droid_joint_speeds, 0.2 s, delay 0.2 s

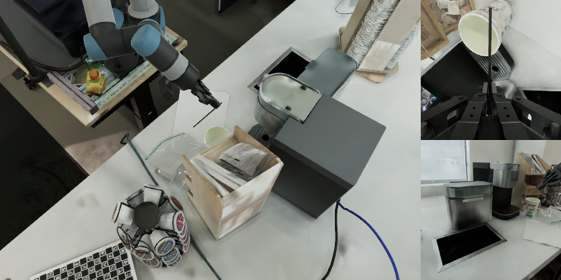R joints -213 -96 122 -143 -55 92, 560 -39 222, 62 28 -74, -74 52 -43, 3. Camera 935 -486 1105, -30 35 -89, 75 66 1

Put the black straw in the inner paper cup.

[-0.18, 0.31, -0.02, -0.51, 0.55, 0.76, 1.00]
